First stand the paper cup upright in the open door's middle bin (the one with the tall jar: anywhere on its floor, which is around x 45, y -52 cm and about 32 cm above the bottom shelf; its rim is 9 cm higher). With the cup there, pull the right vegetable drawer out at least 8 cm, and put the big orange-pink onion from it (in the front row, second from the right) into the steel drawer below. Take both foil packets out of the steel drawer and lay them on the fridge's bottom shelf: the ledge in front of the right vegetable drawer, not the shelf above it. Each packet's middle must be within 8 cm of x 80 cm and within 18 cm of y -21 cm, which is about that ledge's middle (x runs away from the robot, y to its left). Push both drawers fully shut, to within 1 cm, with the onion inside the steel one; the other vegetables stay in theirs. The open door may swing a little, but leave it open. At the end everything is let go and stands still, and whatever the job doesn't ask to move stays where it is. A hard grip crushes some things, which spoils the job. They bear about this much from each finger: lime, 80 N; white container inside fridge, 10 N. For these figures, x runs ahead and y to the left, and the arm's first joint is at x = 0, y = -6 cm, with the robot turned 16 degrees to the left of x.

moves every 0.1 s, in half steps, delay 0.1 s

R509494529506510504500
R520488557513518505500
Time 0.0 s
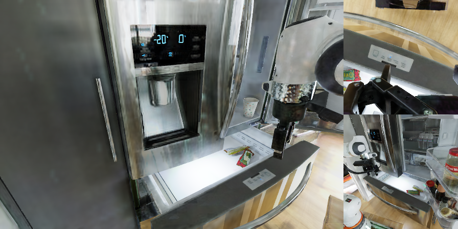C525 R584581353512599500433508426088e666488277

R525484572517524508500
R532480584521528508500
R534476588522532510500
R532476582521530508500
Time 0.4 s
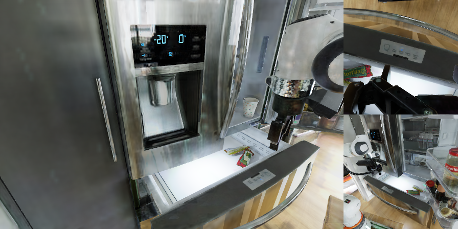C525 R587579363509599505425510434088e664488276

R534474583524530509500
R533474586524532509500
R531474581523530507500
R532476584523530507500
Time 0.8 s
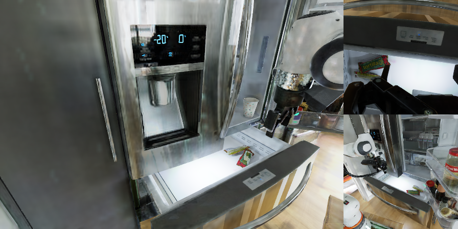C525 R592577375506599514416513447088e663488274

R532476589524532509500
R530478583521530508500
R532482587521530508500
R530484592521530508500
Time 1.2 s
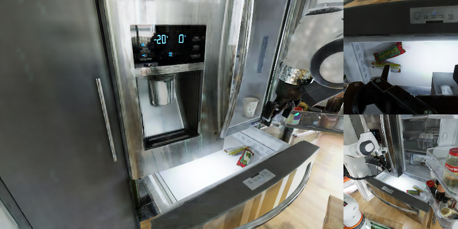C525 R596573387504597524409513461088e660488274

R528486588520528506500
R528488593520528506500
R528490597520528506500
R523492593520526506500
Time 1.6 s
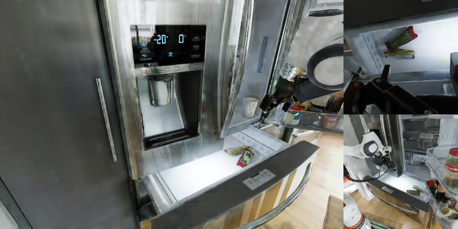C525 R601572399504594534404513475088e657487275

R525496596520524506500
R524498599522524505500
R521500594521524503500
R521504596521524503500
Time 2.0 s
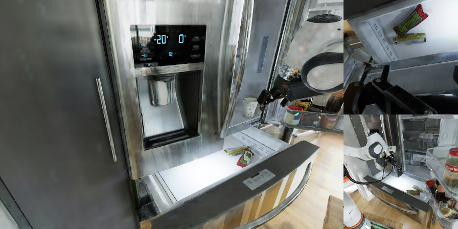C525 R605571412505590543401511488088e652485280

R520508599521522503500
R518508595521520503500
R518512600521520503500
R517516602521520503500
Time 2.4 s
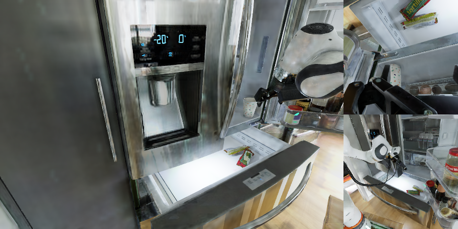C525 R609572424508585552401510499088e647483288

R516518601521518503500
R515522603521516503500
R513526604521516503500
R513528604521514503500
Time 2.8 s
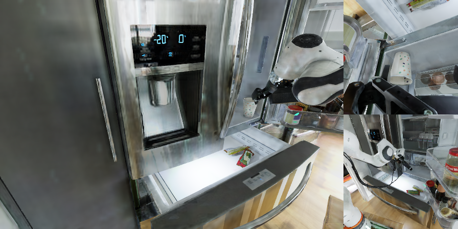C525 R612575437512579560401509509088e643483298

R510530606522514505500
R510532608524514504500
R509532610524512504500
R508532611525512506500
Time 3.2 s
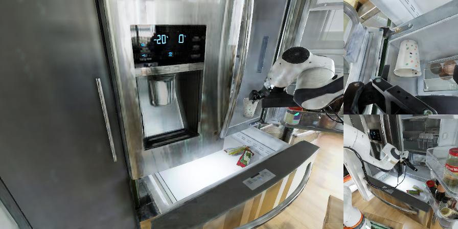C525 R616579450517572568402508516088e641484311

R508532611523512507500
R508530607522512505500
R507522585517510503500
R507518576516510501500
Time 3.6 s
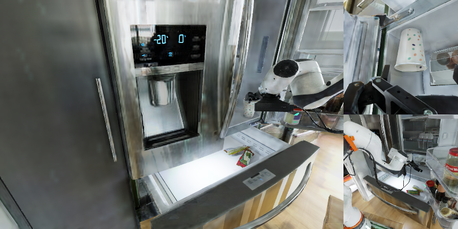C525 R618585463519565574403504522088e642487325

R507512567514508502500
R508508560513508500500
R507506552513508500500
R506506546511506499500
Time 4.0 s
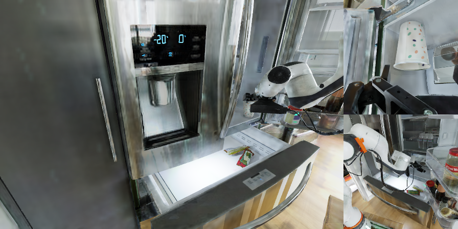C525 R619587471521561577403502525088e642490333

R505506540511506499500
R503504534511506499500
R504504531508504498500
R503502530508504498500
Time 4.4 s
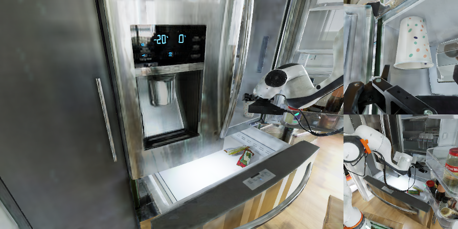C525 R620589476523558578404500527088e642492337

R503502530508504498500
R503500525508504498500
R502500519506504499500
R500498515
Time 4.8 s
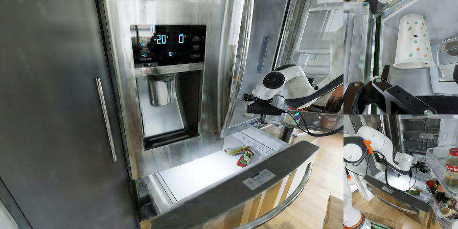C525 R620590478523557579404500528088e642493339

R501496511
R501494511
R502496510
R502496508
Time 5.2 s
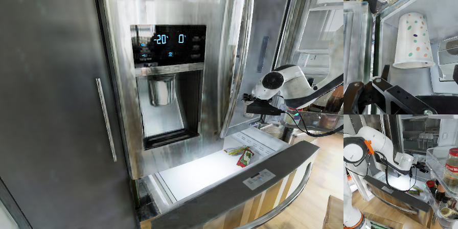C525 R620589479524556579404500529088e642494340

R501500506
hold
hold
hold
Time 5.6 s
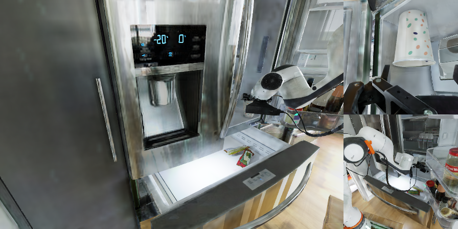C525 R620589480525555580404500530088e642494340

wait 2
R505522515
R511546533
R512560541
R515572555
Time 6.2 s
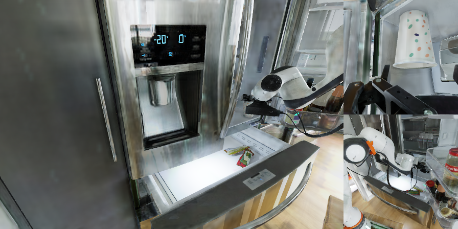C525 R621592482525554580404500530088e642496343

R513572562
R510556555
R508542556
R507528554
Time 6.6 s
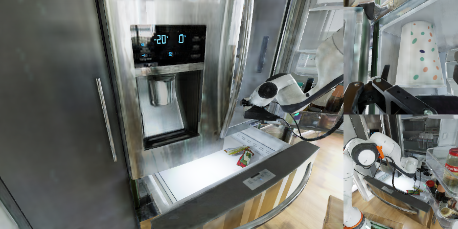C525 R624602489525555580405500530088e642502351

R508518549
R504512538
R504510533
R504510527
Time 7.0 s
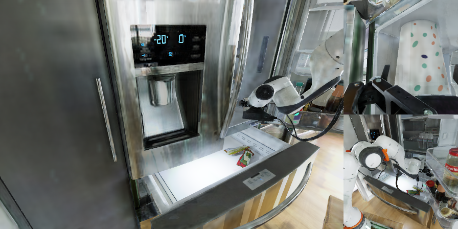C525 R625605495526554580405499531088e643506356

R505508524
R506508523
R506508522497494499500
R506508522495494498500
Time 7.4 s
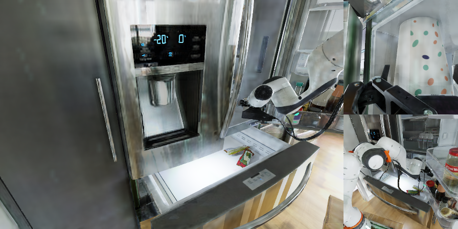C525 R626605498526553580405499532088e643509359

R503508521495494498500
R500508515496494500500
R500508509496494500500
R499506503494494501500
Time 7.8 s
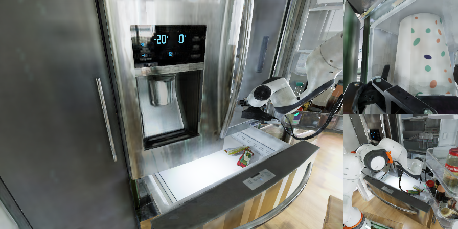C525 R627606501527553581405500532088e643510360

R500504500494494501500
R500502500494494501500
R499502498494494501500
R502502499496496502500
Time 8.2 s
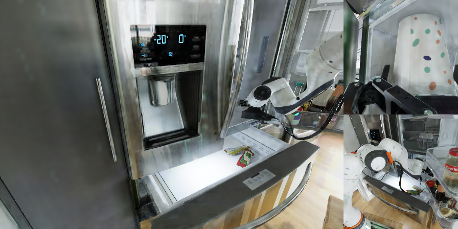C525 R627606501526553581405500530088e643511361

hold
hold
hold
R497502499
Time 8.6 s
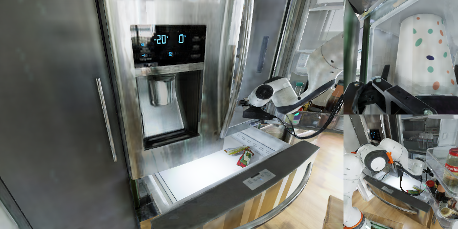C525 R627606501524554580404500529088e644511361

R496502500
hold
hold
hold
hold
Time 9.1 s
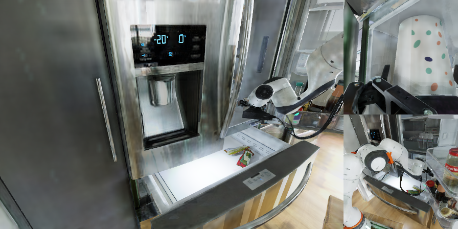C525 R627607501524555580404500529088e644511361

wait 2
R502498499500502500494
R502500499500502500494
R502500499499502498495
hold
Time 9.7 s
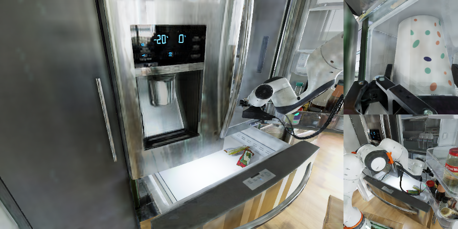C525 R626607501524555580404499529082e644511361

hold
hold
hold
hold
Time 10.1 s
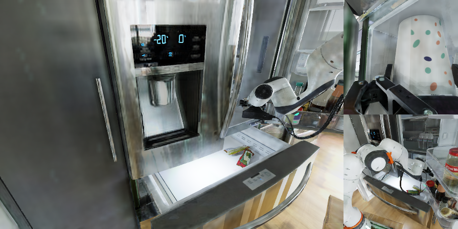C525 R627607501524555580404500529082e644511361

hold
hold
R498478496
R497456495
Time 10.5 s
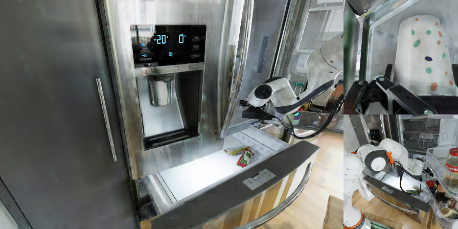C525 R627607501525555580405500530082e644511361

R487430471
R476410447
R461398412502502499500
R453396381500506500500
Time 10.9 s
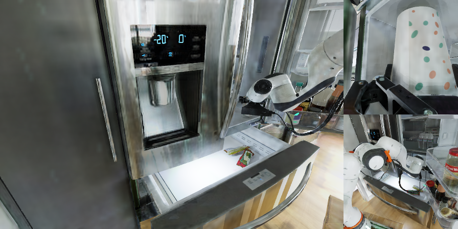C525 R624599500524555580404499530082e643507357

R451394362501508497500
R470422384501508497500
R476424381501508497500
R486422381499508498500
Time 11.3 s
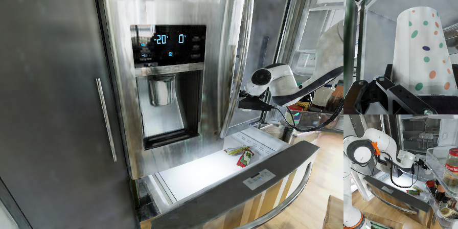C525 R614586487526554580405499532082e640497344

R488412373499508498500
R498400368503506497500
R507392364505506496500
R530390365505506496500
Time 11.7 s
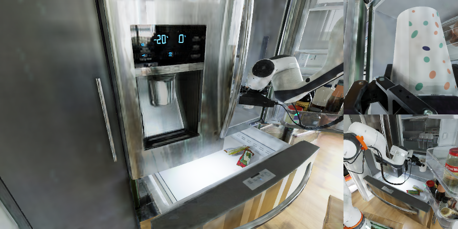C525 R610575474528555579406498534082e639489330

R544390367505506496500
R564390371506506495500
R576390374506504495500
R591392378507504497500
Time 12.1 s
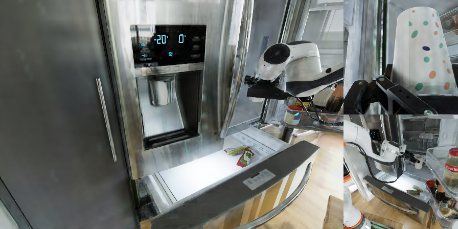C525 R614559459531553579407500536082e640484310

R596392380507502497500
R593392382508500498500
R589394384509498500500
R585396383509496500500
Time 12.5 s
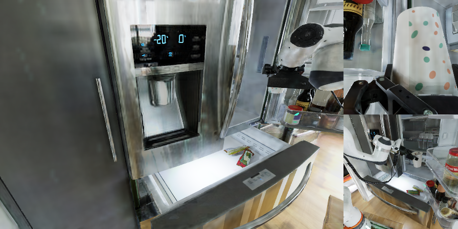C525 R628543445535550579408502540082e643484288

R583398384510496502500
R579398386510496502500
R580400388510496502500
R580400392509496500500
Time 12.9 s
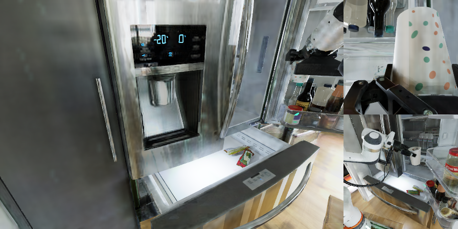C525 R641527432536547581408501540082e648489268

R581402394508498498500
R578402422508502498500
R575402448508506498500
R572400498510512498500
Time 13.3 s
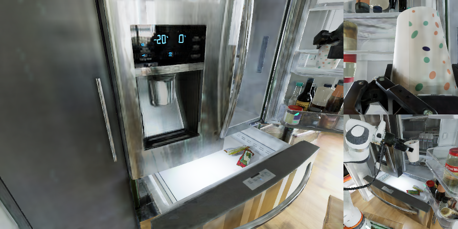C525 R654511419538543582409501541082e654497254

R572394541510518498500
R551420549508516498500
R534450544505510497500
R517476532504506498500
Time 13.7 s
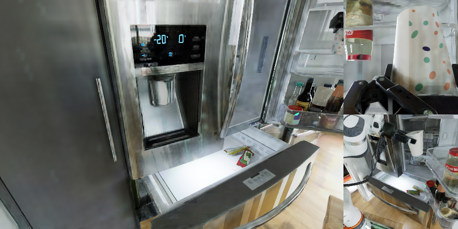C525 R663498420543539581412500547082e654497254

R508484518
R508484507
R508482503506502499500
R505484502
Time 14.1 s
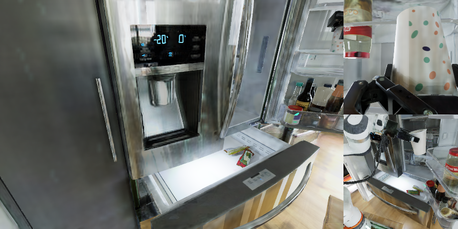C525 R664497423544539581412501548082e653494257

R503490503
R501496502
hold
hold
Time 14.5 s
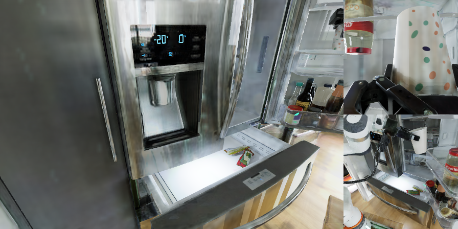C525 R665496423545538581413500549082e653494257

hold
hold
hold
hold
hold
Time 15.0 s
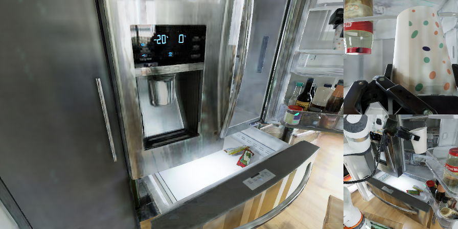C525 R665496423545537581413500549082e653494257

hold
hold
hold
R513502527
R527502554
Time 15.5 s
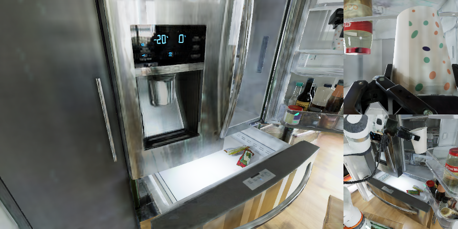C525 R665496424545537581412499548082e653494258

R529502557
R535498574
R533494586
R528492575
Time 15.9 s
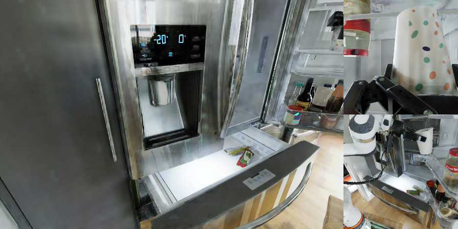C525 R669497430544538581412499548082e652491263

R531492581
R533492586
R527490571
R525506572499502498500
